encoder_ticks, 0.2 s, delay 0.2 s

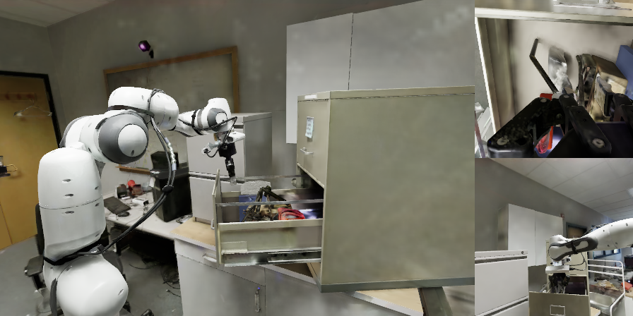R joints -4 4 6 -97 -9 103 57, 597 -14 422, 5 -14 -99, 80 60 -5, 32. Camera -180 -550 739, 82 53 -22, 54 -84 -4
2006,2091,2115,945,1947,3221,2696,32

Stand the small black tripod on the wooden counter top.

2008,2171,2105,1028,1824,3258,2687,43
